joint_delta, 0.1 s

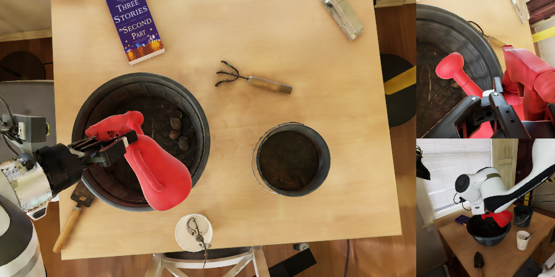R joints 5 31 12 -88 -57 99 -118, 686 -24 289, 10 -77 -63, -45 -60 66, 32. Camera 549 -159 947, 9 0 -100, -46 -89 -4

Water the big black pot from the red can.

R499501500499500506505468
